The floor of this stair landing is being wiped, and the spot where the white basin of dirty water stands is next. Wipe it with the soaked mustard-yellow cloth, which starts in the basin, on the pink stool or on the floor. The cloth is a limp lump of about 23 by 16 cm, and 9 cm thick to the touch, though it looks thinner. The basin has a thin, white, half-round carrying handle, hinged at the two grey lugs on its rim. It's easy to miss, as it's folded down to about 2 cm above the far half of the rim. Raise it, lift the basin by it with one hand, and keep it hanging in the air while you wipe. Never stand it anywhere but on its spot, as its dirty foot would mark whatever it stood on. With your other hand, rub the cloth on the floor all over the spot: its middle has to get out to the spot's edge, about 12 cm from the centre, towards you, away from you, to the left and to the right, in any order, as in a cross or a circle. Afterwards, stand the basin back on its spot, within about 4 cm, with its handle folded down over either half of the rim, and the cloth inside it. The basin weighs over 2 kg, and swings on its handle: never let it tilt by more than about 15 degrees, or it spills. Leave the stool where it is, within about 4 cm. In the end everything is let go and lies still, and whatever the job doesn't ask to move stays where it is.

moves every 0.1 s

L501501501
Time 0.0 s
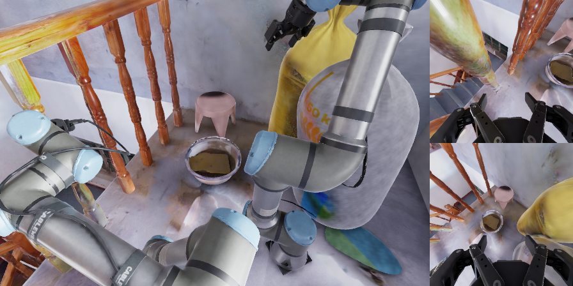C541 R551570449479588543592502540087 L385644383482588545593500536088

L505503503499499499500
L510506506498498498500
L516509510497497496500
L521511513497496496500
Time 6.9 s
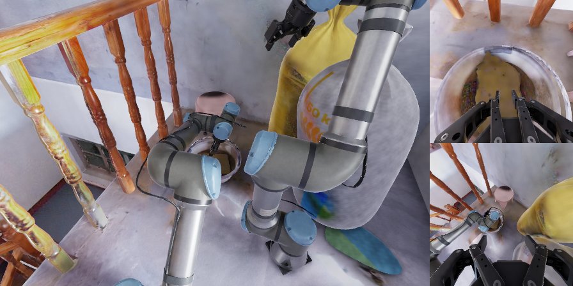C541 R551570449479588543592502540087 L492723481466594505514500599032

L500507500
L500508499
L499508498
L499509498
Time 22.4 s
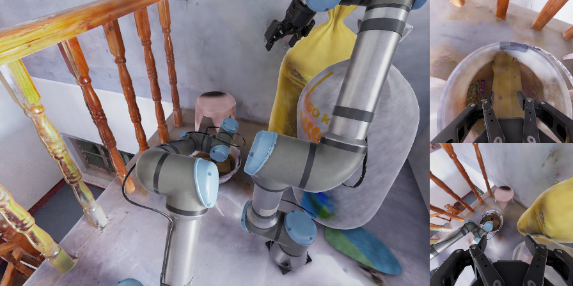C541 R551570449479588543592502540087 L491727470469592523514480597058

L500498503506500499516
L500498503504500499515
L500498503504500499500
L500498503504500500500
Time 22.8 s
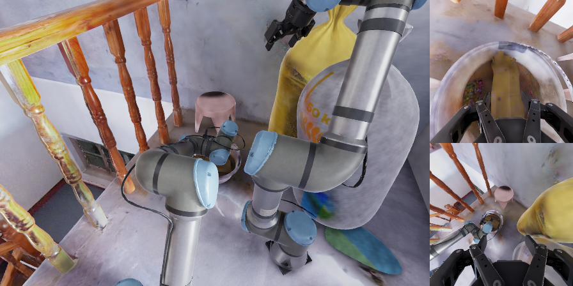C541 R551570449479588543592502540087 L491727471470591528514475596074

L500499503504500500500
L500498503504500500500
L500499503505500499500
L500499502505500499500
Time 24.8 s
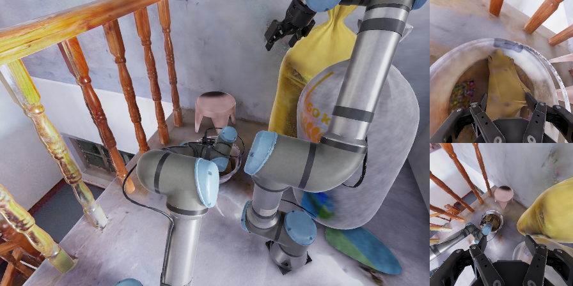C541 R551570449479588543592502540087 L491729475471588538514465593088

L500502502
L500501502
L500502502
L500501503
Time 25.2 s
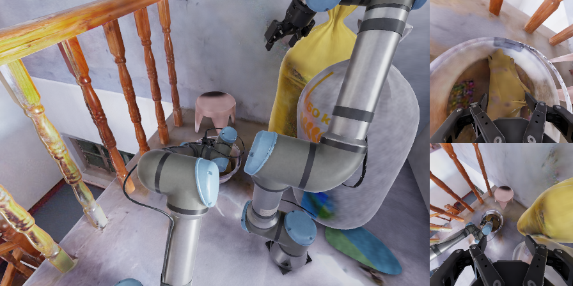C541 R551570449479588543592502540087 L491730475471588538514465593088

L500502503
L500502503
L500501502
L500500500
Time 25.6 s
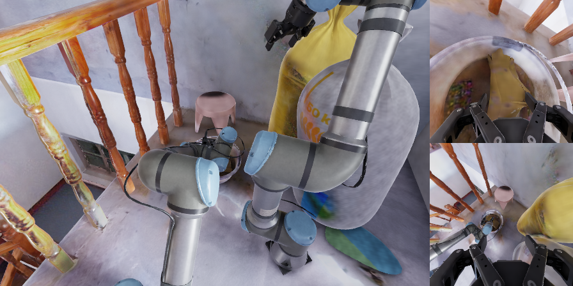C541 R551570449479588543592502540087 L491730476471588538514465592088

L500500500
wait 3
L500501500496500500500
L500503500491500501500
L501504499489500501495
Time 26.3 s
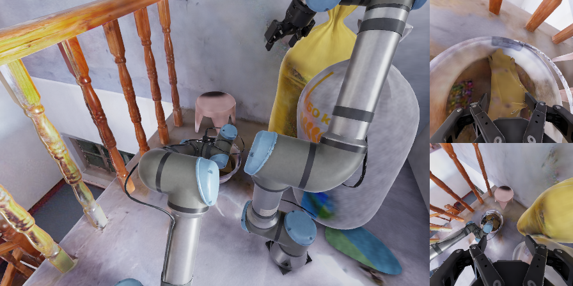C541 R551570449479588543592502540087 L491730476470590533514470594087

L501505497489500502495
L501505496493500501495
L500500500500500500500
L500500500500500500500
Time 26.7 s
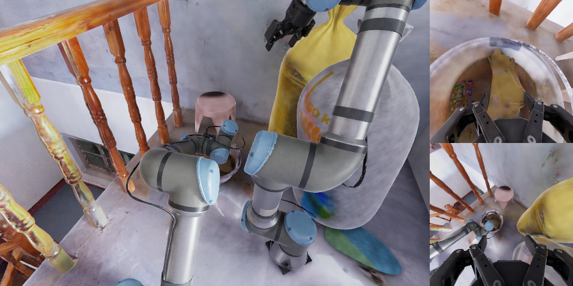C541 R551570449479588543592502540087 L492730477470591529514474596083

hold
hold
hold
hold
L500496500504500499500
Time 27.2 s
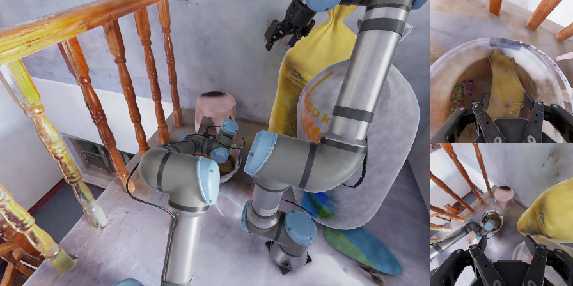C541 R551570449479588543592502540087 L492730477470591529514475596083

L501491501509500499500
L501491499508500499472
L501492499504500500472
L501495498500500500473
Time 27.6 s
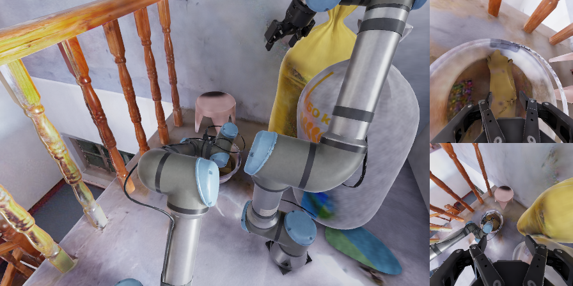C541 R551570449479588543592502540087 L492727476470589535514468594061

L501497497500500500488
L500499497
L501499497
L501498497
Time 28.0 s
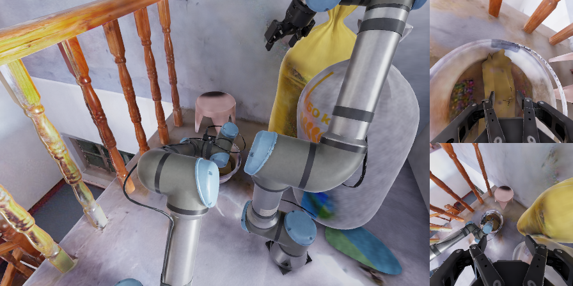C541 R551570449479588543592502540087 L492727476470589535514468594055

L501498497
L501498497
L501497497
L501497497
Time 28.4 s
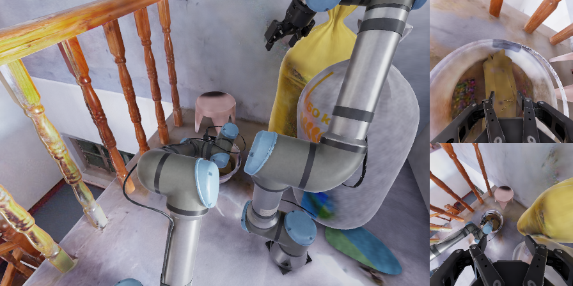C541 R551570449479588543592502540087 L492727475470589535514468594055

L501497497
L501497499
L501497499
L501497500
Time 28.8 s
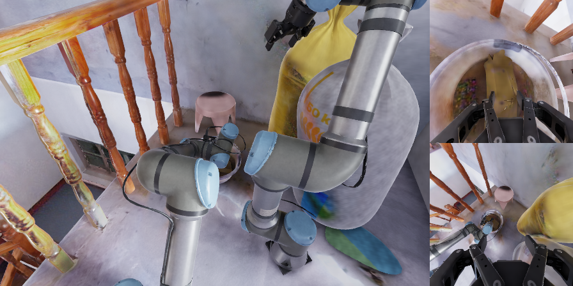C541 R551570449479588543592502540087 L493727474470589535514468594055

L501497500
L500498500
hold
hold
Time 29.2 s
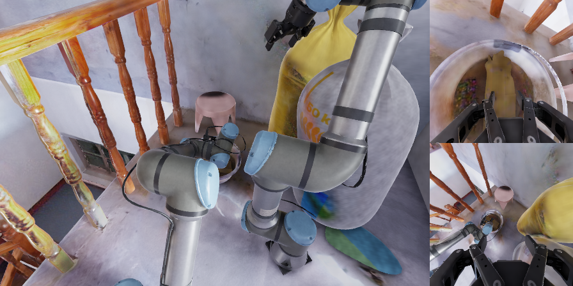C541 R551570449479588543592502540087 L493726474470589535514468594055

hold
hold
hold
hold
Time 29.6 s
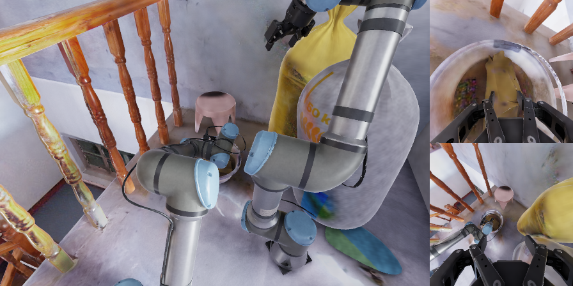C541 R551570449479588543592502540087 L493726474470589535514468594055

hold
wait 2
L504501499495500501500
L507503498490500501500
L509504498488500502500
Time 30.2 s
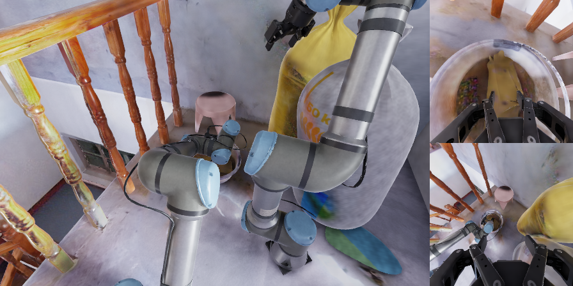C541 R551570449479588543592502540087 L494726474469591529514475596055

L507507498487500501500
L507507498488500502500
L507508498488500501500
L500500500500500500500
